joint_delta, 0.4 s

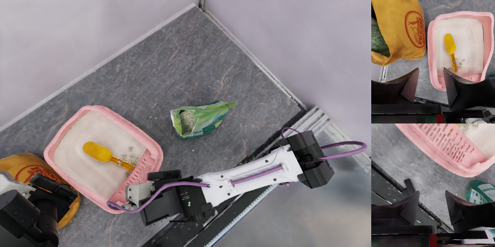R joints 70 105 84 -47 15 11, 165 57 119, 35 27 -90, 81 -57 15, 62. L joints -11 73 80 -54 -18 -19, 321 283 268, 68 17 -71, 25 -97 1, 55. Camera 147 -2 801, 21 -16 -96, -62 -78 0

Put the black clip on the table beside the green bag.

R554485441507418508501 L506507504489519511501
